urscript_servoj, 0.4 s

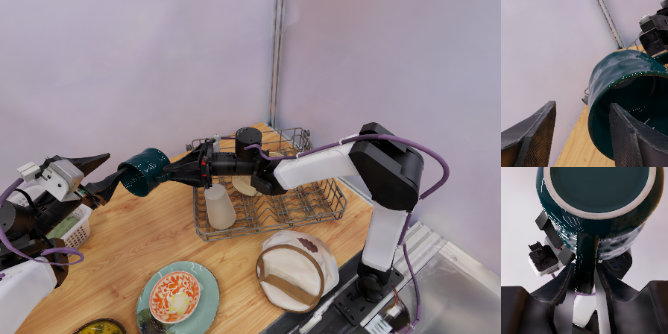R joints 24 99 58 45 -34 107, 392 3 290, 52 85 6, -19 18 -97, 14. L joints -7 102 65 65 61 5, 444 102 323, 32 -92 23, -78 -39 -49, 43. Camera -47 89 684, 60 -41 -68, -57 -82 0
servoj([0.4181, 1.7311, 1.0204, 0.7937, -0.5990, 1.8750]) # right
rq_move(213) # right
servoj([-0.1217, 1.7817, 1.1394, 1.1380, 1.0654, 0.0937]) # left
rq_move(125) # left

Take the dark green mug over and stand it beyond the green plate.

servoj([0.4151, 1.7321, 1.0199, 0.7966, -0.5928, 1.8721]) # right
rq_move(255) # right
servoj([-0.1677, 1.8414, 1.1755, 1.0782, 1.0027, 0.1419]) # left
rq_move(127) # left
